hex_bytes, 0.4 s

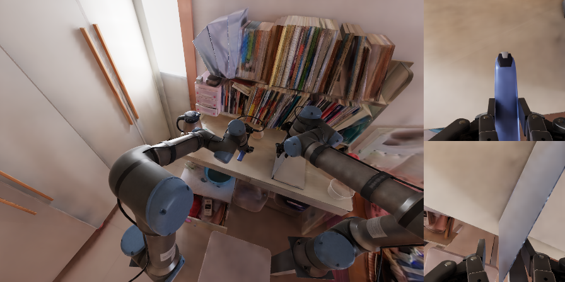R 394 735 544, -9 100 0, 100 9 1, 42. L 184 762 598, 26 92 30, 88 -10 -46, 27. Camera 941, 0 75 67, 100 0 0

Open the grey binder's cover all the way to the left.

9F843C9BE3097FD7F674A7FE25563E7F97E4957FFF
